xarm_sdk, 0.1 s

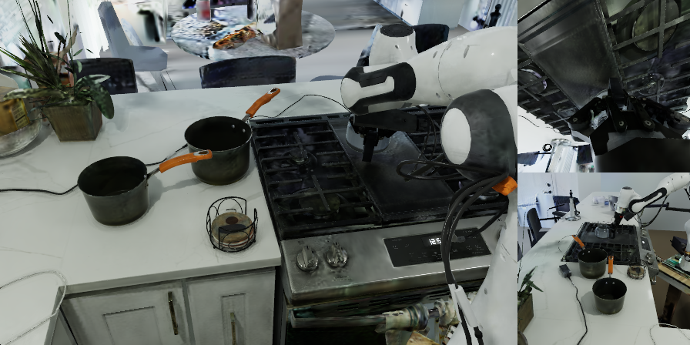R 441 -461 135, 13 -24 -96, 90 44 1, 26. Camera 79 488 762, 49 -62 -61, -78 -62 0
arm.set_servo_cartesian([441.4, -461.3, 134.7, 179.3, 15.5, 115.7])
arm.set_gripper_position(253)

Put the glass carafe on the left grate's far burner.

arm.set_servo_cartesian([481.8, -447.8, 142.9, 180.3, 14.8, 122.4])
arm.set_gripper_position(0)
